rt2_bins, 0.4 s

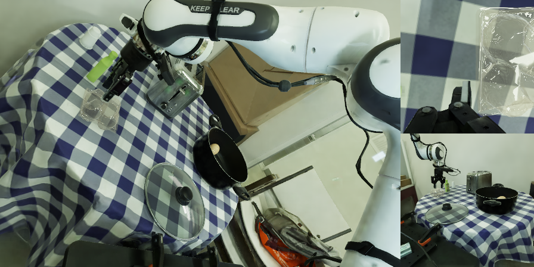R 563 282 69, -18 1 -98, -98 6 18, 68. Camera 6 495 508, 63 -63 -45, -14 -67 73

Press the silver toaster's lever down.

0 128 128 151 128 128 128 59
